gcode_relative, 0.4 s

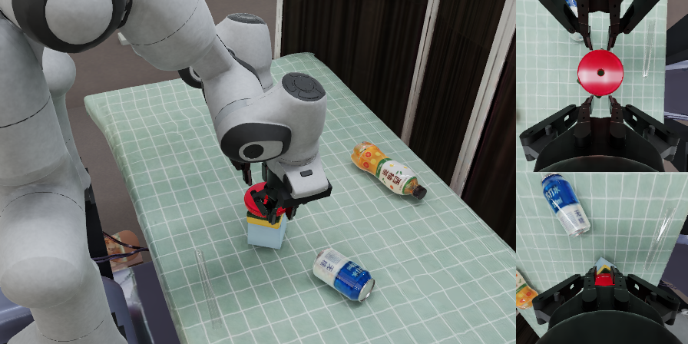R 408 -120 121, -1 19 -98, -100 -3 0, 30. L 402 2 126, -1 -20 -98, -100 -2 1, 30. Camera 77 -880 901, 27 73 -63, 94 -35 0

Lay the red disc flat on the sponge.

T1 G91 G1 X0.0 Y-9.0 Z3.3 A0.0 B0.0 C0.0 S29.6
T2 G91 G1 X-0.1 Y9.2 Z-2.0 A0.0 B0.0 C0.0 S30.4
